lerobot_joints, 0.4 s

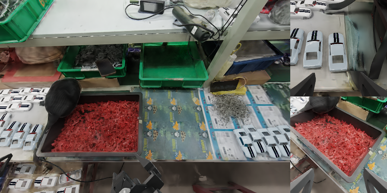R joints -35 42 17 -108 -60 11 64, 490 -212 249, 67 54 -51, 66 -75 6, 71. L joints 24 -44 -27 102 44 28 -49, 525 329 111, 81 -1 -58, 0 -100 1, 62. Camera 484 -276 634, 52 3 -85, 0 -100 -4
{"right_j1.pos": -35.2, "right_j2.pos": 42.3, "right_j3.pos": 17.4, "right_j4.pos": -107.9, "right_j5.pos": -60.1, "right_j6.pos": 11.3, "right_j7.pos": 64.5, "right_grip.pos": 71, "left_j1.pos": 24.2, "left_j2.pos": -43.6, "left_j3.pos": -26.9, "left_j4.pos": 101.9, "left_j5.pos": 43.8, "left_j6.pos": 27.7, "left_j7.pos": -49.1, "left_grip.pos": 62}

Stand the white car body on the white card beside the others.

{"right_j1.pos": -35.2, "right_j2.pos": 42.3, "right_j3.pos": 17.4, "right_j4.pos": -107.9, "right_j5.pos": -60.1, "right_j6.pos": 11.3, "right_j7.pos": 64.5, "right_grip.pos": 72, "left_j1.pos": 24.2, "left_j2.pos": -43.8, "left_j3.pos": -26.5, "left_j4.pos": 102.2, "left_j5.pos": 43.7, "left_j6.pos": 27.2, "left_j7.pos": -48.6, "left_grip.pos": 63}
